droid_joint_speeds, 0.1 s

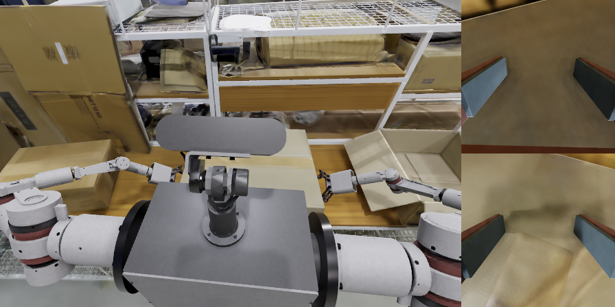R joints -34 28 0 -90 137 35 65, 542 -291 120, 21 76 -62, -94 -2 -35, 74. L joints 27 31 -3 -106 -108 30 -107, 528 243 119, 23 -75 -62, 95 3 33, 72. Torso joints 631. Base. Head 0 47. Camera -130 -41 981, 71 10 -70, 10 -99 -3

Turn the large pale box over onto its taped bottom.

[0.10, -0.04, -0.03, -0.06, -0.04, 0.04, 0.11, 0.08, -0.07, -0.05, -0.01, -0.09, 0.04, 0.06, -0.14, 0.08, 0.000, 0.000, 0.000, 0.00, 0.00, 0.00]
